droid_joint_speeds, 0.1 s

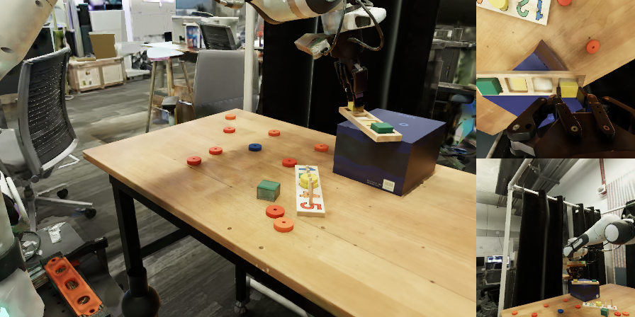R joints 3 39 -8 -71 -4 124 31, 798 -59 160, 22 -15 -96, 54 84 -1, 31. Camera 12 -583 397, 58 71 -40, 78 -63 0

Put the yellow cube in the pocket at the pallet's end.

[0.01, -0.01, 0.00, -0.02, 0.00, 0.01, 0.01, 1.00]
